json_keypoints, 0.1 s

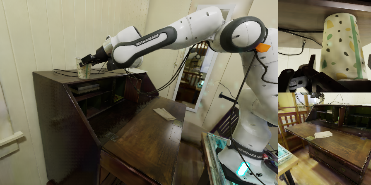R 869 117 322, 81 9 -58, -11 99 -1, 88. Camera 353 600 427, 32 -89 -32, -91 -38 16
{"arm": {"points": [771.3, 106.2, 391.6, 874.8, 63.2, 322.7, 862.5, 170.1, 321.8]}}

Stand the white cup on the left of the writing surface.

{"arm": {"points": [781.1, 107.7, 389.2, 884.8, 65.3, 320.3, 872.3, 172.4, 319.9]}}
